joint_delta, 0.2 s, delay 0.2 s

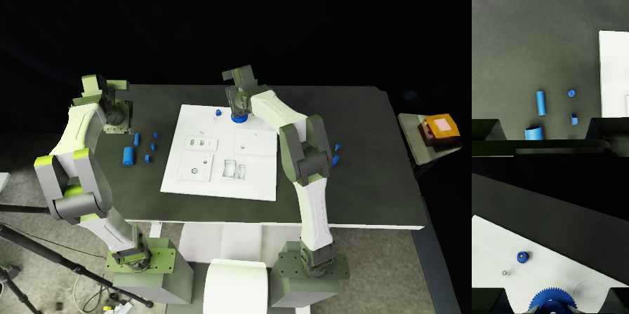R joints 24 124 100 -24 1 2, 501 -24 85, 63 27 -73, 38 -92 -1, 29. L joints 15 93 74 -39 8 12, 371 336 128, 55 1 -83, 1 -100 0, 28. Camera -172 -42 878, 52 3 -85, 3 -100 -1

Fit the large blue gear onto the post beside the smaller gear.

R546582634448499497471 L500500500500500500499
